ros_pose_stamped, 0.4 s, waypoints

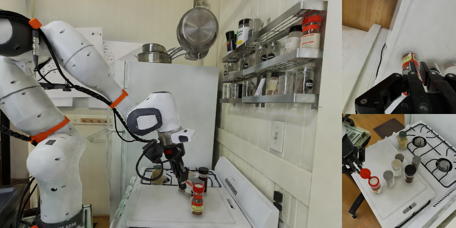R 387 -81 164, 28 -6 -96, 10 99 -3, 12. Camera 75 -609 467, 43 90 -7, 90 -42 5
pose: {position: {x: 0.3872, y: -0.0809, z: 0.1643}, orientation: {x: 0.050, y: 0.988, z: -0.022, w: 0.142}}
gripper: {position: 0.0117}

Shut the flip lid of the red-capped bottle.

pose: {position: {x: 0.4222, y: -0.0848, z: 0.1792}, orientation: {x: 0.047, y: 0.990, z: -0.016, w: 0.129}}
gripper: {position: 0.0123}
